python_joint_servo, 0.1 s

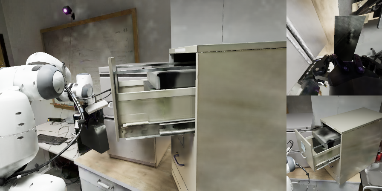R joints 24 5 6 -114 2 128 -51, 528 317 322, 12 13 -98, -98 17 -10, 56. Camera -168 -555 750, 81 54 -23, 54 -84 -6
arm.servo_j([0.423, 0.083, 0.108, -1.989, 0.036, 2.240, -0.892])
arm.gripper.move(0.056)

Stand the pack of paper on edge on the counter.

arm.servo_j([0.415, 0.168, 0.107, -1.953, 0.086, 2.261, -0.930])
arm.gripper.move(0.016)
